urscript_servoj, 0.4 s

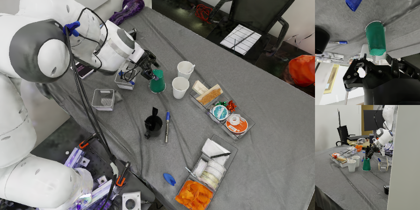R joints 27 28 -10 -117 -60 139 122, 624 75 132, 34 -55 -76, 84 54 -1, 71. Camera 182 -291 894, 35 29 -89, 64 -77 0
servoj([0.4659, 0.4929, -0.1799, -2.0378, -1.0443, 2.4222, 2.1366])
rq_move(41)

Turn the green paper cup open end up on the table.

servoj([0.4599, 0.5235, -0.1809, -2.0294, -1.0685, 2.4583, 2.1611])
rq_move(40)
